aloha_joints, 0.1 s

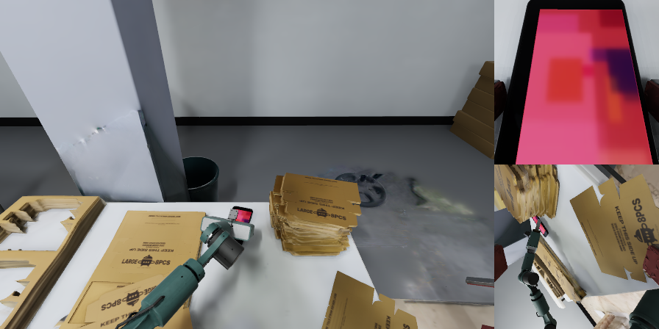R joints 117 -69 116 119 69 -108 -108, 416 -462 188, 48 62 -61, -63 -24 -74, 86. L joints -129 -131 96 -44 51 42 -27, 758 39 15, 68 -19 -71, -25 -97 1, 83. Base. Camera 204 -1 681, 81 0 -58, 0 -100 0
[-2.258, -2.293, 1.684, -0.766, 0.881, 0.728, -0.476, 0.97, 2.050, -1.208, 2.025, 2.079, 1.196, -1.888, -1.876, 1.00, 0.000, 0.000, 0.000]

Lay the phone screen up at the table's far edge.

[-2.259, -2.293, 1.684, -0.765, 0.885, 0.728, -0.480, 1.00, 2.050, -1.208, 2.025, 2.079, 1.196, -1.888, -1.876, 1.00, 0.000, 0.000, 0.000]
